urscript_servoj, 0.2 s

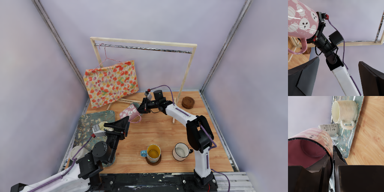R joints 27 118 92 -5 -52 52, 387 63 203, 10 94 -32, 17 -34 -93, 6. L joints -61 45 36 12 -51 -81, 236 105 342, 98 -18 3, -5 -9 99, 70. Camera -55 1 873, 66 1 -75, -1 -100 -3
servoj([0.4709, 2.0666, 1.6018, -0.0930, -0.9089, 0.9035]) # right
rq_move(238) # right
servoj([-1.0678, 0.7787, 0.6253, 0.2054, -0.8903, -1.4216]) # left
rq_move(56) # left

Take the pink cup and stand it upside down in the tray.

servoj([0.4440, 2.0396, 1.5594, 0.1641, -1.0617, 1.1505]) # right
rq_move(255) # right
servoj([-1.0888, 0.8390, 0.5614, 0.3227, -0.9683, -1.5077]) # left
rq_move(57) # left
